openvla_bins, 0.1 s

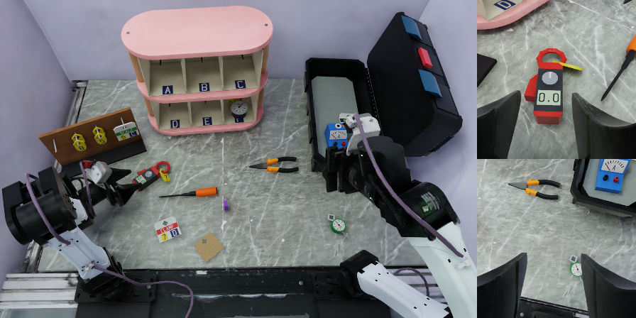R 224 21 786, -19 -38 91, 98 -18 13, 54. L -309 54 1010, 73 -52 45, 68 63 -38, 51. Camera 961, 2 -52 -85

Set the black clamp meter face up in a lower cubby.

128 128 128 128 128 128 159 128 128 129 130 127 128 152
